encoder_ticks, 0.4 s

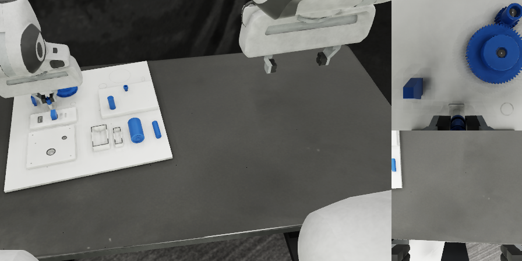R joints 0 -38 1 -158 0 120 45, 334 -242 320, 1 -2 -100, 2 -100 2, 78. L joints 4 41 -2 -106 2 148 41, 633 275 43, 0 0 -100, 9 -100 0, 12. Camera -122 5 700, 66 -11 -75, -17 -99 0
2052,1612,2059,251,2044,3416,2564,78,2090,2514,2030,837,2070,3727,2516,12

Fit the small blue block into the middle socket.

2052,1612,2059,251,2044,3416,2564,78,2092,2520,2029,838,2070,3734,2518,8
